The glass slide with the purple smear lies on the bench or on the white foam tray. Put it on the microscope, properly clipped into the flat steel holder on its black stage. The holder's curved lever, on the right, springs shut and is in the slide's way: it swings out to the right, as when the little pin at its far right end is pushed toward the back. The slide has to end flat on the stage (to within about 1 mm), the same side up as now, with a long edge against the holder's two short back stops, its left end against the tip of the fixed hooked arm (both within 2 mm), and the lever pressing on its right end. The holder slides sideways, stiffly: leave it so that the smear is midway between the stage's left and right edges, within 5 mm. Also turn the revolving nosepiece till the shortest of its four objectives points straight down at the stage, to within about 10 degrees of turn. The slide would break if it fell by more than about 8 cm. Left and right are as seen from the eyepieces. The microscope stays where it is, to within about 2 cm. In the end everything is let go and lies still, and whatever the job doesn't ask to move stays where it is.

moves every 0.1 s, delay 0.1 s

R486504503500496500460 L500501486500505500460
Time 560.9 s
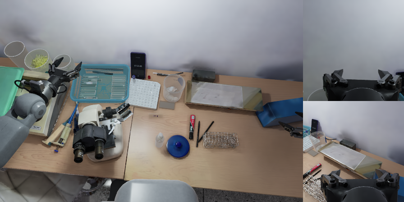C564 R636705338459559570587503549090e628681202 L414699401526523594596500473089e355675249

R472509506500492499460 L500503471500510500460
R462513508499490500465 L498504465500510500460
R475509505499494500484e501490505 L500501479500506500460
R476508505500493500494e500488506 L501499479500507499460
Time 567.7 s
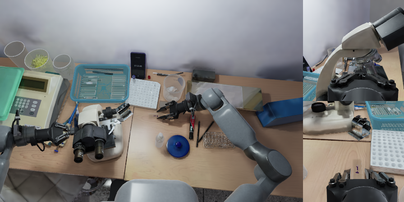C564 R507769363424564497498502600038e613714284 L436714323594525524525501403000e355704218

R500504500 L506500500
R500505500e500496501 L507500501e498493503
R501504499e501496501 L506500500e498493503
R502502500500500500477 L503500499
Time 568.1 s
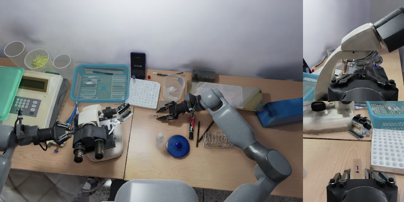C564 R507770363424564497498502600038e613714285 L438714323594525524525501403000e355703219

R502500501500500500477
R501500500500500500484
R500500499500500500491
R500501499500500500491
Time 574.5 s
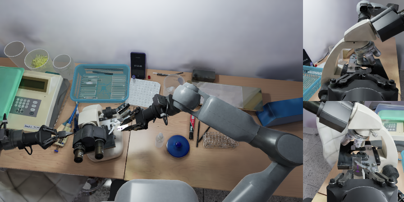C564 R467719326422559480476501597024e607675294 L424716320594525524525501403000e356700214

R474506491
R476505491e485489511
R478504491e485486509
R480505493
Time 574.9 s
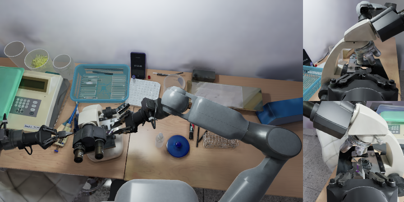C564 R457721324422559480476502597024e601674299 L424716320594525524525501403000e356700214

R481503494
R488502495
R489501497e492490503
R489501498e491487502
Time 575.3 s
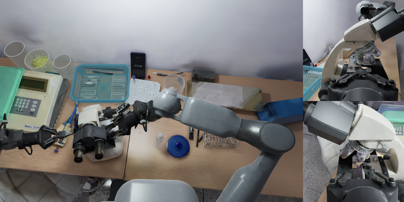C564 R451722321422559479476502597024e596671302 L424716320594525524525501403000e356700214

R490502498
R492501499
R493502499
R496503499
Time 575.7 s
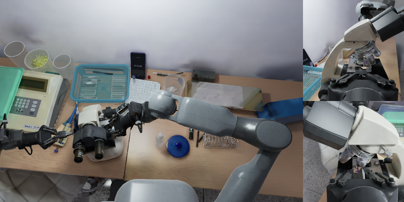C564 R447722321422559479475501597024e593668303 L424716320594525524525501403000e356700214

R498504499e497491499
R499504500e498490498
R501505501
R500504500
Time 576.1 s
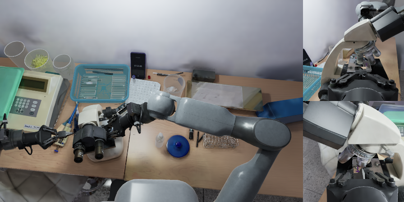C564 R446723320422559479475501597024e592666303 L424716320594525524525501403000e356700214

R500505500
R501505500
R501505500
R502505500
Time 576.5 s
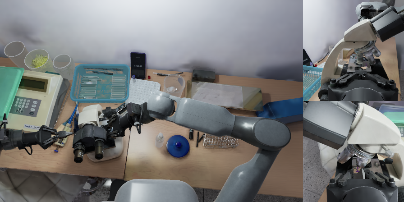C564 R445723321422559480476501597024e592666303 L424716320594525524525501403000e356700214

R502505500e500496499
R502505500
R502505500
R502504500
R502504500
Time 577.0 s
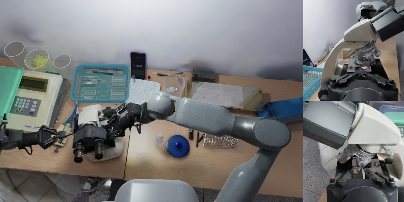C564 R445724321422559480475501597024e592665303 L424716320594525524525501403000e356700214

R502504500
R501504500
R501504500
R502504500
R502504500
R503504500
R505503501
R507503501
R507503502
R507502502
R507502502
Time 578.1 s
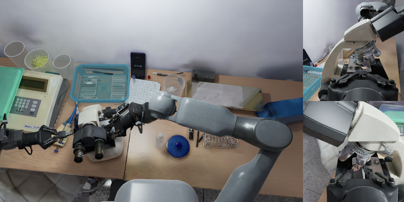C564 R447724321422559479475501597024e593665302 L424716320594525524525501403000e356700214

R507502502
R507502502
R507502502
R507502503
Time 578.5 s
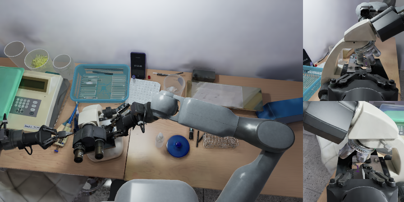C564 R449724321422559479475501597024e594665301 L424716320594525524525501403000e356700214

R508502503e504494495
R508502503e504494495
R508502503
R507502503
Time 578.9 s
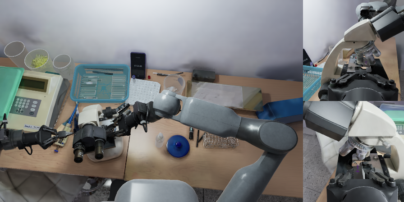C564 R451724322422559479475501597024e595664300 L424716320594525524525501403000e356700214

R505502502
R503502501
R502501501
R502501501
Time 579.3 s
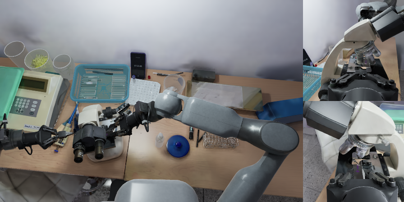C564 R452724322422559479475501597024e596664300 L424716320594525524525501403000e356700214

R502501501
R501501501
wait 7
R500502501
R500502502
R499502502
R499502503
R499502503
R499502503
R499502503
R499502502
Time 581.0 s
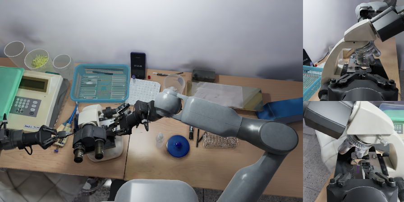C564 R452724323422559479475501597024e596664300 L424716320594525524525501403000e356700214

R500502501
R500502501
R500502501
R500502501
R500502501
R500502501
R500502501
R500502501
R500502501
R500502501
R500502501
R500501501500501500514 L508497500
R500501500500501500509 L516493500
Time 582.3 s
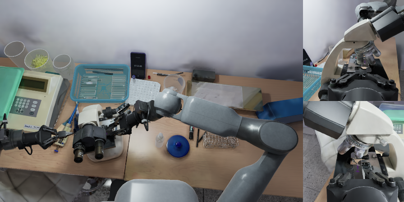C564 R452724323422559479475501597025e596664300 L425715320594525524525501403000e356700214

R500501500499501500507 L520492499
R500501497 L518493500
R503497498 L516496501
R505492499 L515498502
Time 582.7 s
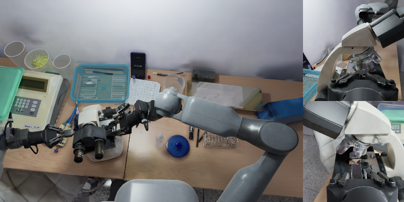C564 R452724324422559480477502597032e596664300 L431713320594525524525500403000e355700215

R506490503500499499488 L514499501
R505488507501499499487 L513500500
R504489513502500497491 L510499496
R504491516502500496500 L506498492
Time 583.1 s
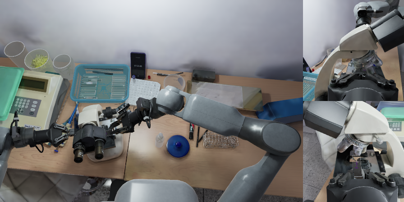C564 R456723325424562479476503597022e596662299 L436713321594526524525501403000e355700216

R503491517503500495500 L503497491
R503491517503500495500e487480500 L502496491
R502490516503499495500e485478499 L503496490
R502491517502499495500 L503496491
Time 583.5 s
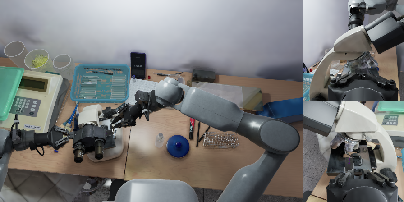C564 R458722331430569481476503597021e592657299 L437712318594525524525500403000e356701213

R502491517502499495500 L506495490
R502492517503500495500 L508495490
R500492511502500498500 L510495490
R497493503e493487496 L511496490
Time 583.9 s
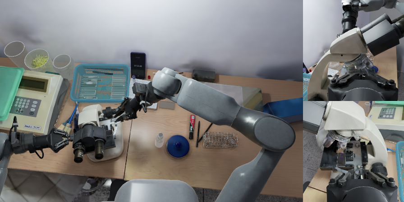C564 R461721338436575482476503597021e587651300 L438711316593526525526500403000e357702211

R497495500e494487495 L513496491
R498495500 L514497493e499496500
R497494500 L513498494e499495501
R496494499 L511500495
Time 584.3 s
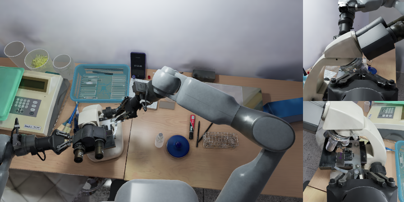C564 R461721338436575482476503597021e585648299 L441709314593525525526501403000e357702209

R497496500 L509500496
R498497500e495491497 L508499498
R499498500e495490496 L494500495
L480500492
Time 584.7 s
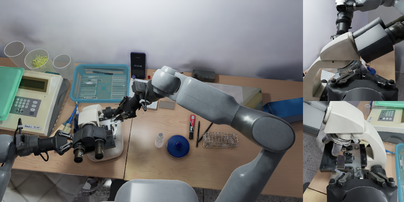C564 R460719338435574482476502597021e585647298 L443709312594525524524501403000e357702209

L472500495
L475500496
L480500497
L489500499
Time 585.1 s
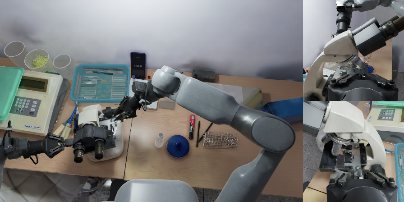C564 R460719338435574482476502597021e584646298 L434709310594525523524500403000e358703206

L491500498
Re496493497 L490501497
Re496493497 L489501498
L492501498
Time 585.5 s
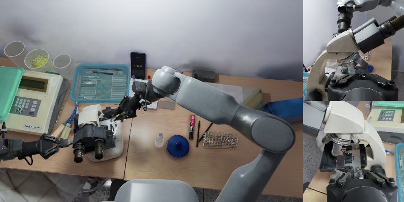C564 R460719338435574482476502597021e584645297 L430709309594525524524501403000e359703205

L492500498e500493498
L492500498e499492498
L492501498
L495500499
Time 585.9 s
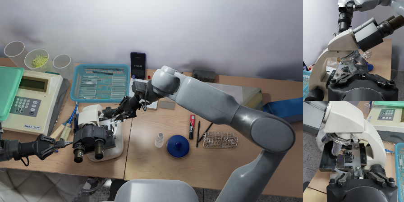C564 R460719338435574482476502597021e583644297 L427709308594525524524501403000e359701204

L497500500
hold
hold
hold
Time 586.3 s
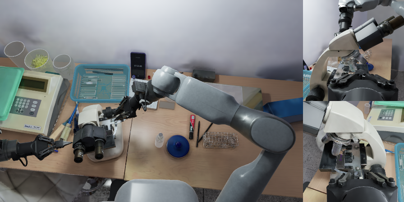C564 R460719338435574482476502597021e583644297 L426709308594525524525501403000e359701203

hold
R497504499
R494506499
R494507498
R495506498
R495506498
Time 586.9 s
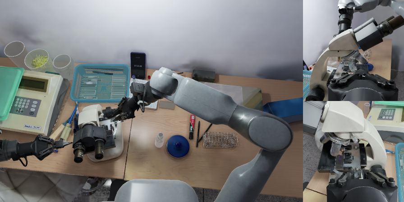C564 R458721338435574483476502597021e582644298 L426709308594525524525501403000e359701203

R495505498
R495505498
R495504498
R497503498500500500479
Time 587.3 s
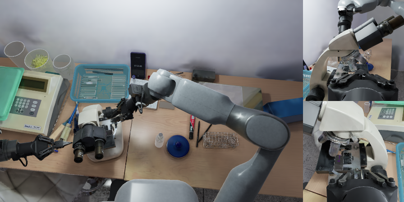C564 R457723338435574483476502597021e581645299 L426709308594525524525501403000e359701203

R499501499500500500479
R499499499500500500488
hold
hold
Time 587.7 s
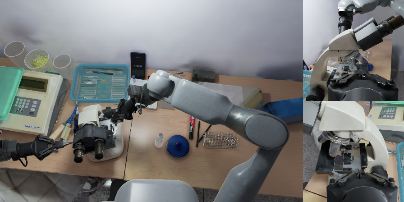C564 R456724337435574483476502597000e581645299 L426709308594525524525501403000e359701203

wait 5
R505496501500500500518
R509491501500500500518
R515491502500500500515
R518494502
R519498502500500499500
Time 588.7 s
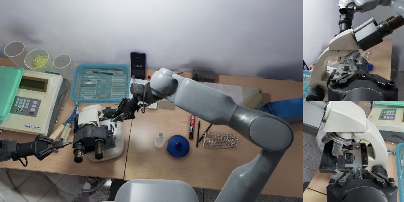C564 R460721337435574482476502597017e583644297 L426709308594525524525501403000e359701203

R517500501
R514500501
R509501501
R507500501
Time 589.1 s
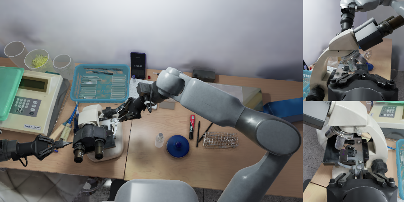C564 R465720337436575482475502597017e587644295 L426709308594525524525501403000e359701203

R508501500
R509501501
R509501501501500499500
R509500501
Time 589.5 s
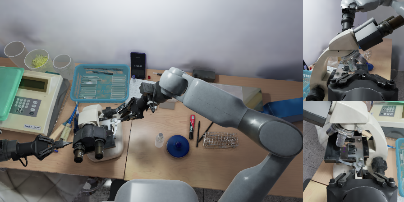C564 R468721337436575482475502597017e589644294 L426709308594525524525501403000e359701203

R507500500
R505501500
R503501500
hold
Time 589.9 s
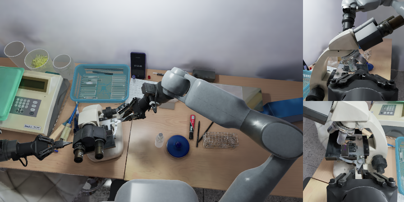C564 R469720337437575483475501597017e590644293 L426709308594525524525501403000e359701203

hold
hold
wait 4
R498503500
R496505499
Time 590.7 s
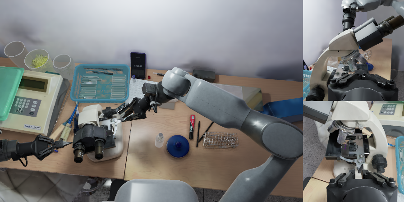C564 R470721337437576483475501597017e590644293 L426709308594525524525501403000e359701203

R496505499
R496505497
R495505498
R495505497
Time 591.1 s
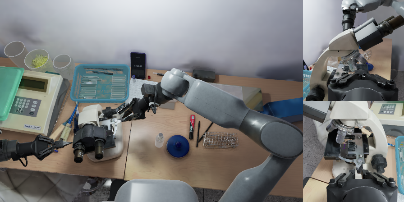C564 R469722337437576483476501597017e589645294 L426709308594525524525501403000e359701203

R495505497
R494505497
R495504497
R497502498499500500483
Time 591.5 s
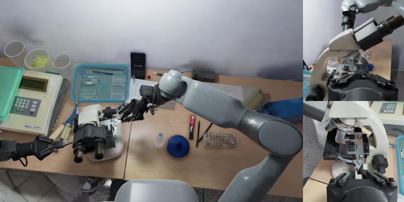C564 R467724337437576483476501597017e588645294 L426709308594525524525501403000e359701203

R498501498499500500483
R498500499500500500490
R498500499500500500492
R498500499500500500492
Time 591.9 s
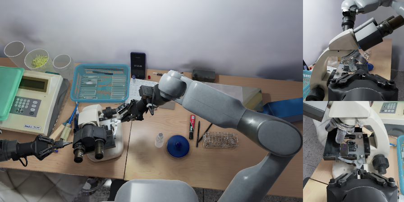C564 R467724337437576483476502597008e588645295 L426709308594525524525501403000e359701203

R498500499500500500492
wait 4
R497500499
R493500498
R491500498
R491500498
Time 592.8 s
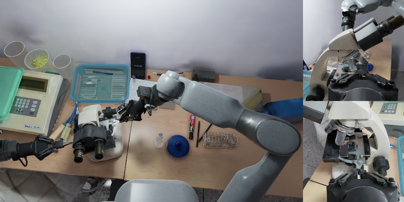C564 R465724336437576483476502597008e587645295 L426709308594525524525501403000e359701203

R495500498
R496500499
R495500498
R495500498
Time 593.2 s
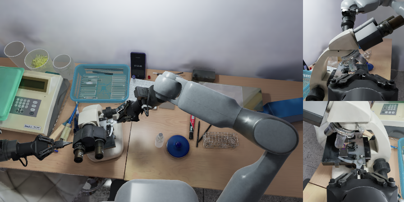C564 R463724336437576483476502597008e585645296 L426709308594525524525501403000e359701203

R494500498
R493500498
R495500498
R498500499
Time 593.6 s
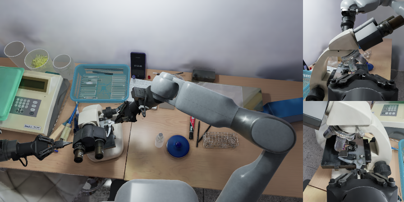C564 R460724335437576483476502597008e584644297 L426709308594525524525501403000e359701203

hold
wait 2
R500500500500500500514
R500500500500500500508
R500500500500500500506
